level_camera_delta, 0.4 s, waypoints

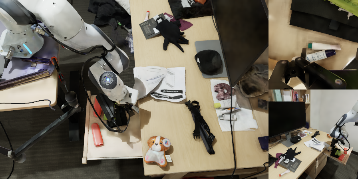R -41 1098 472, 17 98 11, -50 -1 86, 88. Camera 1071, 0 89 46, 100 1 0

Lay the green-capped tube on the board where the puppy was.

R513535498499499499500
